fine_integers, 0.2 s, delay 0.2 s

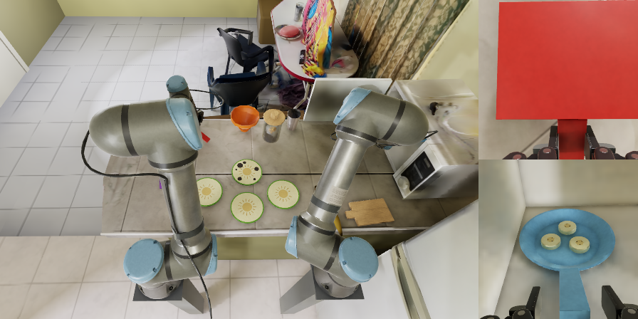R 638 -697 76, 3 -84 -54, -100 -4 0, 60. L 625 231 62, 14 -10 -99, 77 -61 17, 25. Camera -191 47 997, 57 -2 -82, -1 -100 1
63812,-69656,7597,16539,-15831,9046,5971,62486,23147,6190,26916,12981,1289,2496

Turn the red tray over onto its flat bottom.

63809,-69657,7601,16535,-15832,9054,5970,64492,19289,9829,21490,15426,2527,10
